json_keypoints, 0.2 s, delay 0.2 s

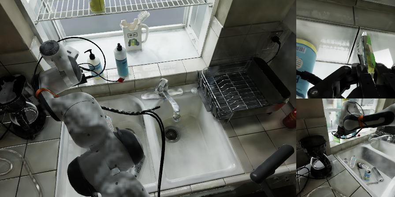R 804 343 148, 43 9 -90, -22 97 -1, 11. Camera 61 36 885, 59 -7 -80, -13 -99 -1
{"arm": {"points": [751.5, 331.7, 255.1, 807.0, 327.9, 147.6, 800.1, 358.1, 147.5]}}

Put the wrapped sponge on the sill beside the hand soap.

{"arm": {"points": [768.1, 335.3, 240.5, 825.9, 340.1, 134.9, 820.6, 359.6, 134.8]}}
